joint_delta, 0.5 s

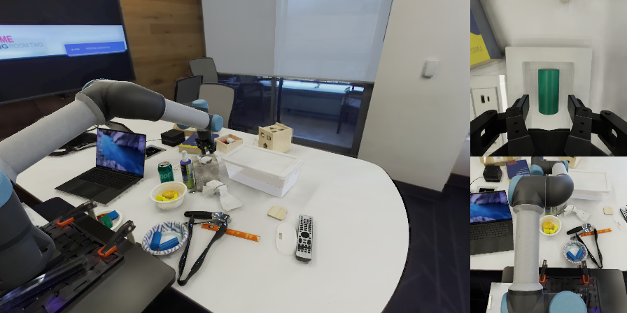R joints -180 -16 42 -120 -90 5, 876 129 52, 6 -1 -100, -8 -100 0, 50. Camera -52 -639 641, 75 48 -45, 52 -85 -4

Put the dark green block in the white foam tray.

R501346677503503484501
